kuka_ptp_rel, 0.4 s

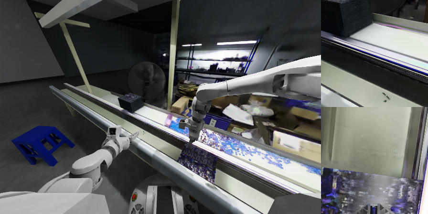R joints 35 -44 -120 -110 89 -68 4, 286 -179 155, -1 0 -100, 90 -43 -1, 3. L joints 110 0 -2 -162 -1 60 -1, 311 239 256, 89 0 -46, 0 -100 0, 119. Base. Camera -117 26 709, 86 0 -51, 0 -100 0

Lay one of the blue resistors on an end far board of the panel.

R: PTP_REL {A1 0.12, A2 1.68, A3 -2.63, A4 0.11, A5 6.90, A6 2.58, A7 -6.43}
R: GRIP(0.0)
